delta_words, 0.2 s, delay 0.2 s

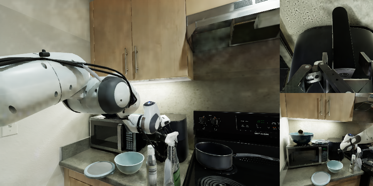R 141 337 912, 27 84 47, -88 1 48, 58. Camera 472, 0 -1 100, 100 2 0

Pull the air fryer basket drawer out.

R right 2 up 3 ccw 1 tipleft 1 close 45
